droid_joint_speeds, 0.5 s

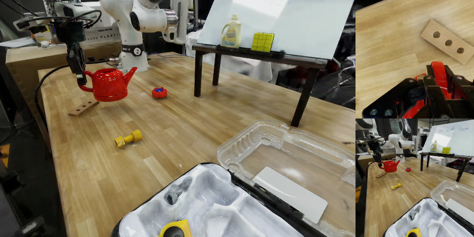R joints 5 20 20 -132 -15 147 71, 461 228 116, -3 -3 -100, 55 83 -5, 15. Camera 213 -372 318, 66 55 -51, 64 -76 0

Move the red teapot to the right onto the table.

[-0.15, -0.07, -0.04, -0.09, 0.07, 0.05, -0.24, 1.00]
